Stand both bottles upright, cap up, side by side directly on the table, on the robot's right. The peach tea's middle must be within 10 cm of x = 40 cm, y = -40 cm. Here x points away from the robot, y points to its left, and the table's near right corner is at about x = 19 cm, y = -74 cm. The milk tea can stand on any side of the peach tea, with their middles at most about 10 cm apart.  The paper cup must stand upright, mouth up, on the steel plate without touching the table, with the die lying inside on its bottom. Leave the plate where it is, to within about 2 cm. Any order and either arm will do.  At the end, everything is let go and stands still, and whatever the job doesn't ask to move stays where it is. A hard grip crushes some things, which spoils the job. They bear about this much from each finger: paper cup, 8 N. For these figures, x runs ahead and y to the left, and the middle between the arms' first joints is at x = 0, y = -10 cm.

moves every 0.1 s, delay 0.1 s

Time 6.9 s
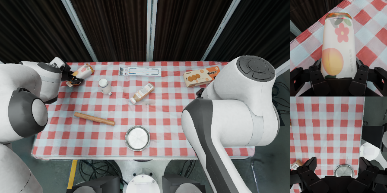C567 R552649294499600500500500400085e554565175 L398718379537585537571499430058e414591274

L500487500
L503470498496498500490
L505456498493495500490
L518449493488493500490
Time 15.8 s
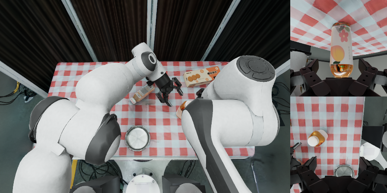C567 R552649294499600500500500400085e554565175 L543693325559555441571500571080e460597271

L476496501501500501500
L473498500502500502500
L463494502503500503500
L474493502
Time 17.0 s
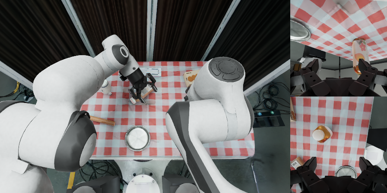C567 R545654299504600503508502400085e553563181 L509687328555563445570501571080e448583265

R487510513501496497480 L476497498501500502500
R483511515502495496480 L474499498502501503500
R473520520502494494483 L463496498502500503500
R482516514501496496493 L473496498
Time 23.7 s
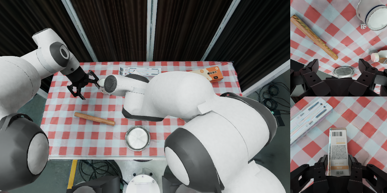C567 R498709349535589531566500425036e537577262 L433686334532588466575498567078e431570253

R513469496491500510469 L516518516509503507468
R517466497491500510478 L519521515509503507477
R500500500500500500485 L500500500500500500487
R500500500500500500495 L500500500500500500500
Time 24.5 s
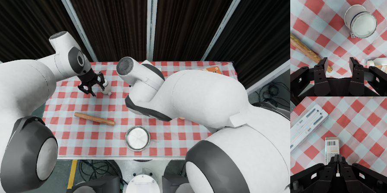C567 R504697349525594522565500424001e544570255 L439693340522594475578498563044e435570254

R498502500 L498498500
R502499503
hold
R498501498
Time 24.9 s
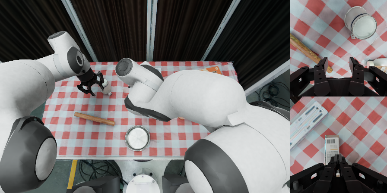C567 R504698348525594521565500424001e543571256 L439693340523594475578498563044e434570254

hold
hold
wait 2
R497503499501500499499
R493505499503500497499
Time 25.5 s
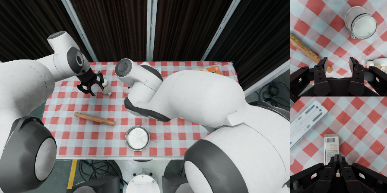C567 R503698348525594521566500424001e543571256 L439693340523594475578498563044e434570254

R485510496506500494540
R481511495507500492540
R486508496505500494540
R492507501504500495540
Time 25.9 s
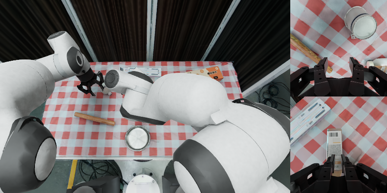C567 R498702346532591528566500425014e539572258 L439693340523594475578498563044e434570254

R497508503505500495540
R494512500505500495532
R492510498503499496523
R497503502502500498514
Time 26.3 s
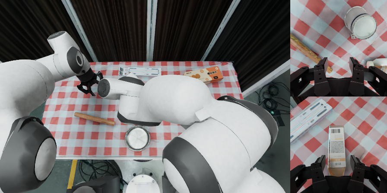C567 R495706345538586533566500425050e534575260 L439693340523594475578498563044e434570254

R501503503501500499505
R502506502
R501507502
R501506503
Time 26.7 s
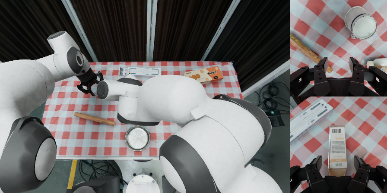C567 R495708346540585535566499425064e533577261 L439693340523594475578498563044e434570254

R500504502
R500502500
hold
hold
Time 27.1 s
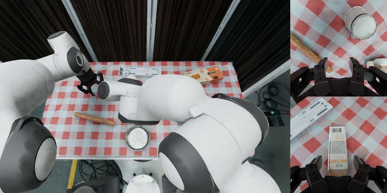C567 R495709346540585535566499425064e533578262 L439693340523594475578498563044e434570254

hold
R499505499501499500500
R498511498500497500500
R500518499
R503518503500499501500
R504513506
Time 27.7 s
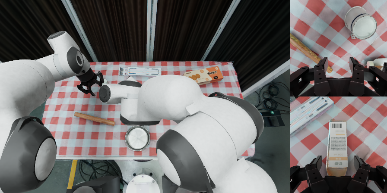C567 R495713346539585536568499427064e532579264 L439693340523594475578498563044e434570254

R502510503
R501508502500499500500
R500505501
R501505502
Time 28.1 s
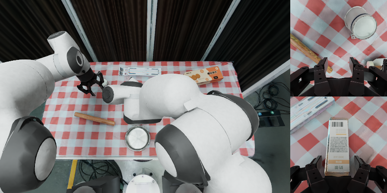C567 R496718347538585536569500427064e532582266 L439693340523594475578498563044e434570254

R501505502
R501507502
R501508502
R500505502
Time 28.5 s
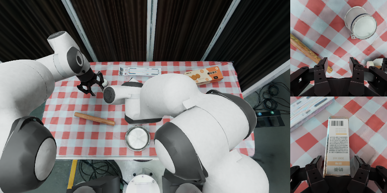C567 R497720348538585536569500428064e532583268 L439693340523594475578498563044e434570254

R499502501500500500460
R499500500500500500460
R500500500500500500460
R501500500500500500460
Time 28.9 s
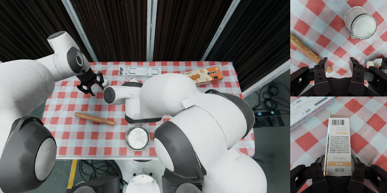C567 R497721348538585537569500428046e531584268 L439693340523594475578498563044e434570254

R501500500500500500460
R500500500500500500460
R500500500500500500460
R500494500
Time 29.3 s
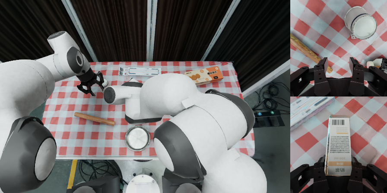C567 R497721348538585537569500428041e532583268 L439693340523594475578498563044e434570254

R500487500
R501473500497500503490 L503505502501501501500
R501463499495500505490 L505510504503502502500
R502473500496500504490 L504509504502501502500
R503477498495500505490 L506512506504501503500
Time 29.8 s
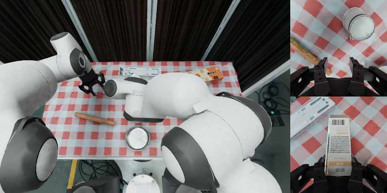C567 R497711349534588534569501428041e535578263 L440695341521595477578498562044e435571254

R501476495491500508490 L508514510506502505500
R505462499491499510490 L512519510507503506500
R511459499492499509490 L512523510506503506500
R509468494491500509490 L509522512507503506500
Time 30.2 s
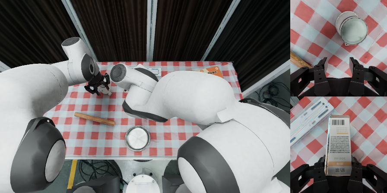C567 R499701348526593525569501428041e541572258 L443700344515598484580498559044e438572255

R509470494490500509490 L510522512508503507500
R514466496490499509490 L509523508507502507500
R516466495491499509490 L505523505506502506500
R516469494491500509490 L501522505506502505500
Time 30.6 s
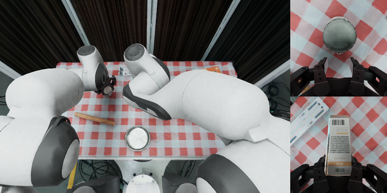C567 R505686346512599511569500428041e547566249 L448710348504600495583499555044e443575258

R519472494491500509490 L500517503504501503500
R521473494491499510490 L500513500
R523474496491499510490 L498510501
R525478494491499510490 L499505502
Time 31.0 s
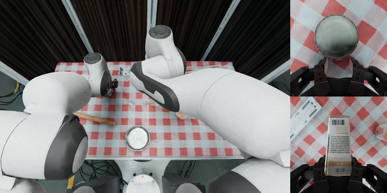C567 R513676344501600500569500427041e549563242 L448716349500600499584500554044e446578260

R525480494491499510490 L501503502
R527481495492500509490
R529484494491500509490
R529488494491499510490
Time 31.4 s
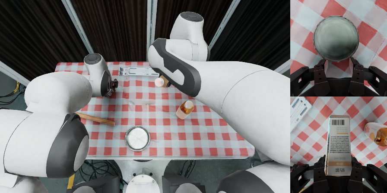C567 R525669342487598488569500427041e552562240 L448717349500600500584500554044e446578261

R530491494491499510490
R531497496492500510490
R530500495492499510490
R530502495492499510490
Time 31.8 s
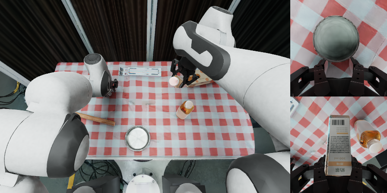C567 R540666339473593474569500427041e558564243 L448718349501600499584500554044e446579261

R528507496491500509490
R526511497491500510490
R524515497492499510490
R522519498492499510490
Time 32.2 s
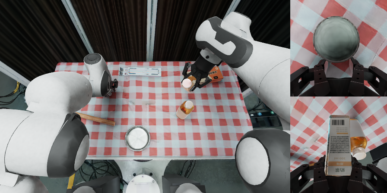C567 R553671336461584462569499428041e566569251 L448718349501600499584500554044e446579261

R519521498492500509490
R516524498491500509490
R513527499492499510490
R510527500492499510490
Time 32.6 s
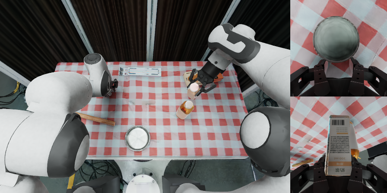C567 R562682334451573452569499428041e575578261 L448718349501600499584500554044e446579261

R508528501492500509490
R505525501492500509490
R502519502494500508490
R500514503496499506490
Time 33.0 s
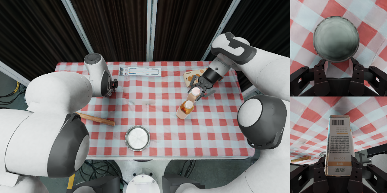C567 R565694333443561445569499428041e582590270 L448718349501600499584500554044e446579261

R499510502497499505490
R500508501497500504490
R501505501498500503490
R500502502
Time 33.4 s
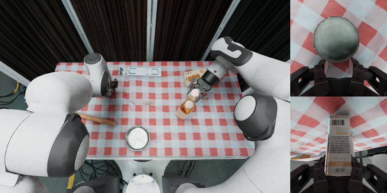C567 R565701333439554441569499428041e586599275 L448718349501600499584500554044e446579261

R498503502
R498506501
R498509501
R498511501
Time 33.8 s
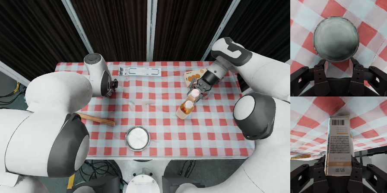C567 R565702334439553441569499428041e586601276 L448718349501600499584500554044e446579261

R499513501
R499512502
R499512502
R499512502
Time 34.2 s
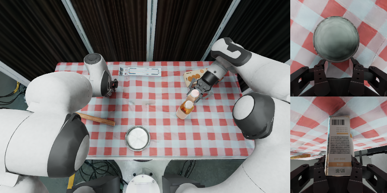C567 R565702333439552441569499428041e586601276 L448718349501600499584500554044e446579261

R499512502
R499512502
R499512502
R499512502
R499512502
R499512502501500500521 L500500500500498500500
R499512502501500500521 L500501500500497500500
R499512502501500499521 L501501499500495500500
R499504500501500500514 L501501499500494500500
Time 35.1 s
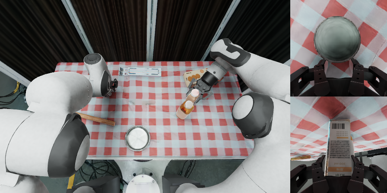C567 R565704334439553441569499428048e586602276 L448718349501600499583500556044e446579261

R505490506501500500505 L501501500500495500500
R510487510 L500501500500495500500
R515486514 L500501500501494500500
R518483517499501499500 L500501500501495500500
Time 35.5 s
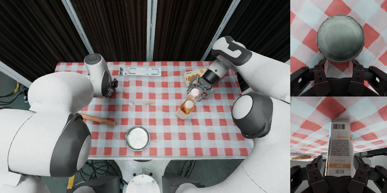C567 R568702336439554442569500428062e586603277 L448718349501600499578500563044e447579262

R514483515 L500501499500497500500
R505477510500504497500 L500504499
R498474506500507495500 L500506500
R496466505501508494500 L500508501
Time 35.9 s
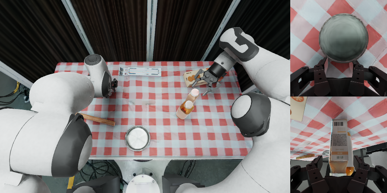C567 R573695341439555443567498426062e587605277 L448719349501600499575500566044e447579262

R498477502501504496500 L501505501
R491484503500504497500
R484484506500507495500
R481471508501508493500
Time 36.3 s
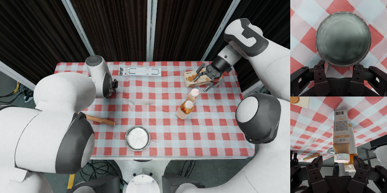C567 R571684343439560448561494421062e585595273 L449721349501600499575500566044e448581263

R488477504501504496500
R484488503500504497500 L500500499501499500460
R477495506500507496500 L500500499501499500460
R468484508501508493500 L500500499500500500460
